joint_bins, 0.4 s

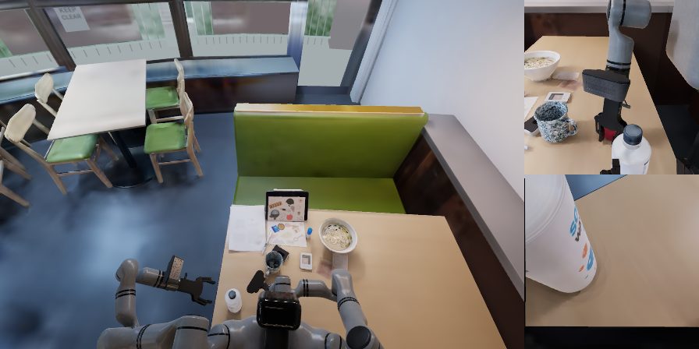R joints 57 116 -148 -89 -138 -73 210, 227 39 21, 12 21 -97, 86 -50 0, 33. L joints 3 -74 77 75 66 108 -83, 183 258 227, 0 -82 -57, -100 0 0, 66. Camera -73 56 1288, 65 2 -76, 6 -100 2

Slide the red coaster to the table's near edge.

128 128 126 130 128 131 128 132 128 128 128 128 128 128 128 255
